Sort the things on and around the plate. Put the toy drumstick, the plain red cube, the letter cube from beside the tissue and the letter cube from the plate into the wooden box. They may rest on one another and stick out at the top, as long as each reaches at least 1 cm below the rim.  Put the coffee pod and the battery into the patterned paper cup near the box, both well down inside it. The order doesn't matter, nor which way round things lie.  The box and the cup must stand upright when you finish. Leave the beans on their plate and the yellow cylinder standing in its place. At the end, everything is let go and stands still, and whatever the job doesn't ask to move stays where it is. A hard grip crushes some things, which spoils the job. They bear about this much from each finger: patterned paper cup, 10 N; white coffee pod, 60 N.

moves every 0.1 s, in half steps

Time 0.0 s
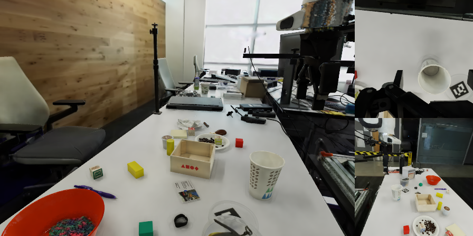C519 R581535365508600503483504402088e693446350

R495510518500500500464
R493520536499500503464
R488534560499500503467
R486542579499500503477
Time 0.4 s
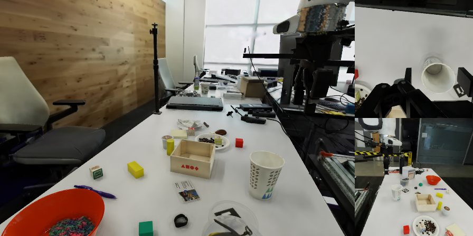C519 R580538369507600503482504402061e692445350

R484548589498500501486
R483548592498500501495
R480548591
R480548591
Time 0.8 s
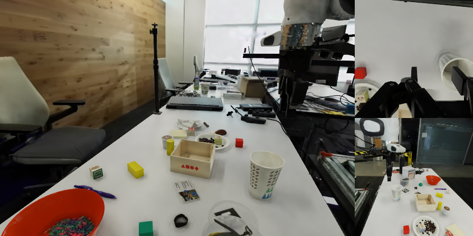C519 R578544379505600502482503402051e686441350

R480548591500498500500
R480548591
R480548591499498503500
R481546592
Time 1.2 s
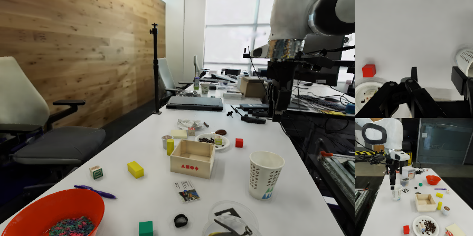C519 R575551391504600502482502402051e676437352

R479544593
R478542596
R475542598500500500500
R473544598
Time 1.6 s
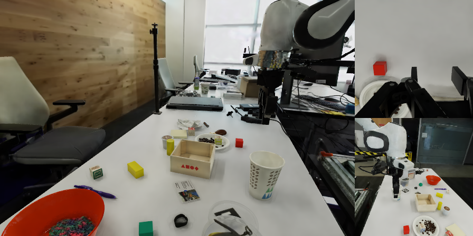C519 R573559404502600501481501402051e664434358

R475546599
R475548599500498500500
R475550599
R476552597
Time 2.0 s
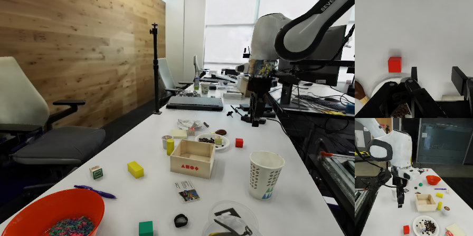C519 R571565415501600501481501402051e653432364

R476556592
R476560586498500501500
R479546565
R482546557
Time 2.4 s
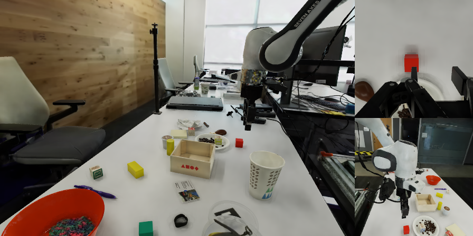C519 R568574427501600500481501402051e640434371

R483542550
R485540544
R487532539
R490530531
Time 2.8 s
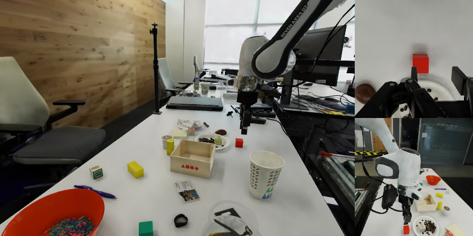C519 R567580431501600500481500402051e632435375

R490524527
R493522523
R494518520
R494518520
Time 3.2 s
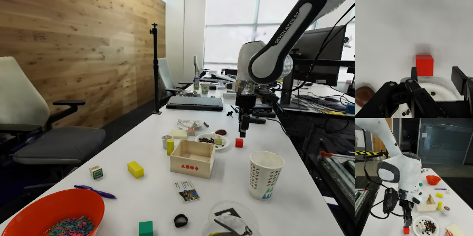C519 R567583432502600500481500402051e628437377

R493518519
R493518519
R492512517
R494506516
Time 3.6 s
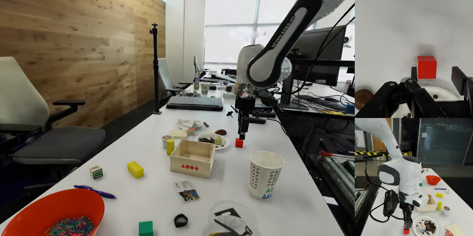C519 R567586433502600500481500402051e626438378

R493500514
R493496514
R494496511
R494496511
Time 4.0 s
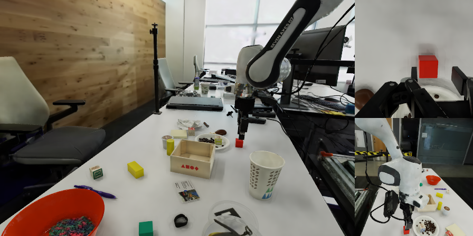C519 R566586434501600500481500402051e625438378

R496498511
R496500506
hold
hold
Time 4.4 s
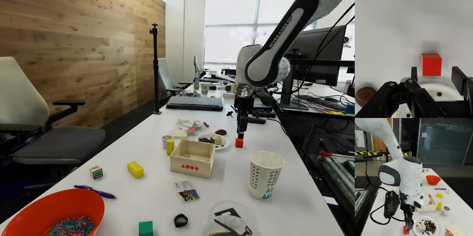C519 R566586435501600500481500402051e625438379

hold
hold
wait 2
R501510497
R502520499499500503500
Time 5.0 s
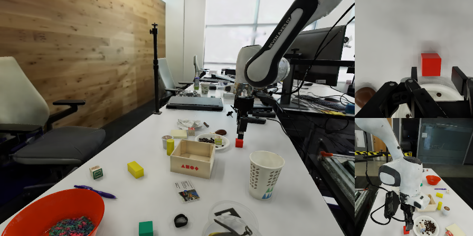C519 R566586435501600500481500402051e625438379

R503528501
R503530503
R505528502
R504520500
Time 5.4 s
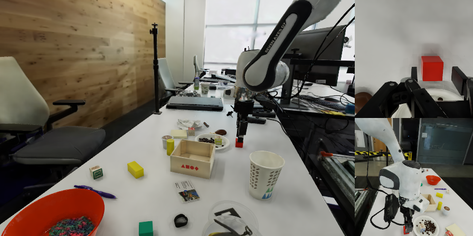C519 R566591435500600499481499402051e622440380

R503516501
R501516502
R501518502
R501514502
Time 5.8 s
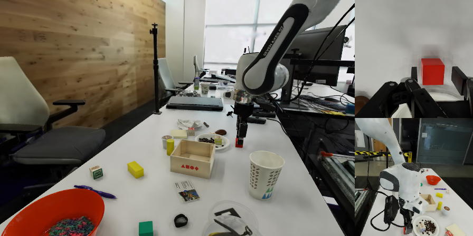C519 R566593434500600499481499402051e620441381

R502510504
R502504504
hold
hold
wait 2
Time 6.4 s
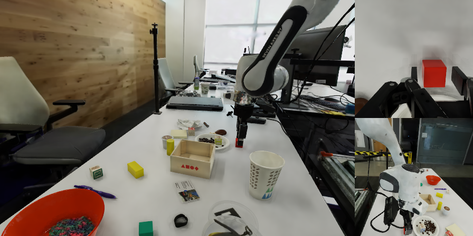C519 R566594435500600500481500402051e619441382

hold
hold
hold
hold
R499500498500500500460
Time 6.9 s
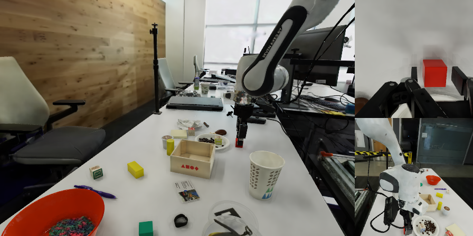C519 R566594435500600500481500402051e619441382

R499500498500500500460
R500500500500500500460
R500500500500500500461
R500500500500500500470
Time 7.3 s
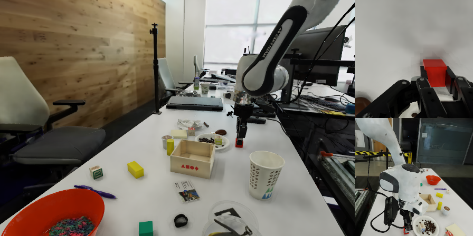C519 R566594435500600500481500402028e619441382

R502498499500500500472
R502482499500500500472
R502464499500500500472
R499436498
R500410496
